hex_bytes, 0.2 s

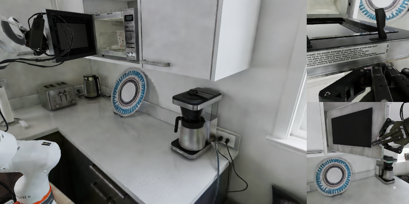R -558 81 1049, 23 38 90, -11 92 -36, 0. Camera 684, 0 36 93, 100 1 0

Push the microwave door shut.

90F7F482A7F785F82BFFF
